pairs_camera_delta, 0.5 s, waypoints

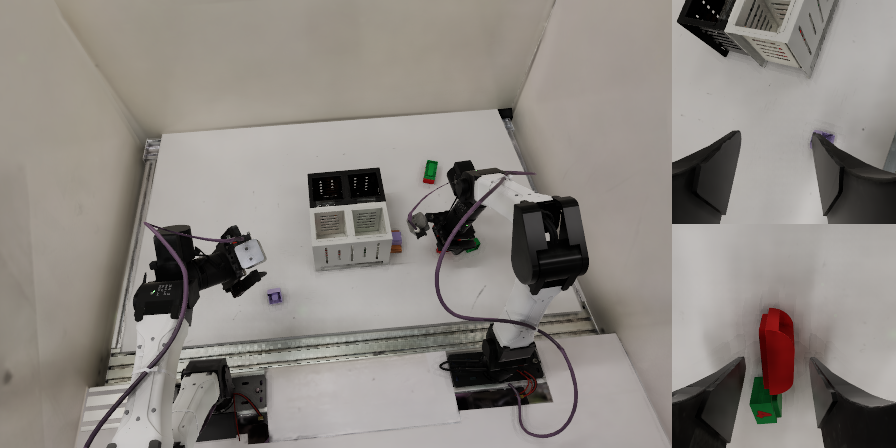R 297 49 1065, -23 57 79, -22 -82 53, 53. L -166 74 856, 72 -23 66, 44 88 -18, 62. Camera 966, -2 -53 -85

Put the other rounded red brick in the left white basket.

R: position x=+0 y=-2 z=+0 rotation rx=+0.0 ry=+0.3 rz=+0.5 grip=-40 | L: position x=+0 y=+0 z=+0 grip=+1
